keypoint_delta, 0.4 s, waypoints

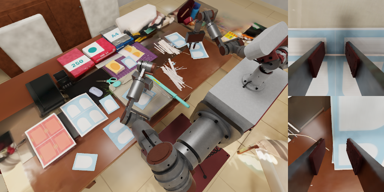R 449 989 1169, 2 100 -1, 99 -2 14, 33. L 3 986 697, 8 99 12, 81 1 -58, 32. Camera 1043, 0 84 54, 100 -1 0

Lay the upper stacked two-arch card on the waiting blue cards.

R500500500495500499504499501 L486500483504500493496501498
